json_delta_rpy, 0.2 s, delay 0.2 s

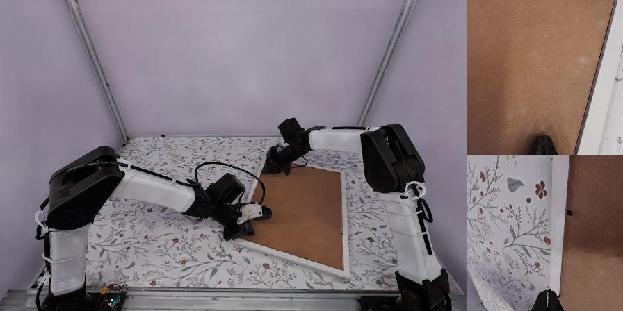R 442 -91 63, 18 61 -77, -23 -74 -63, 0. L 205 -32 27, 3 -62 -78, -100 -2 -2, 0. Camera -179 3 650, 77 2 -63, 2 -100 -2

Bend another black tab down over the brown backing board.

{"right": {"position": {"x": -9.0, "y": 7.8, "z": -4.4}, "rotation": {"roll": 0.3, "pitch": -0.2, "yaw": 0.1}}}
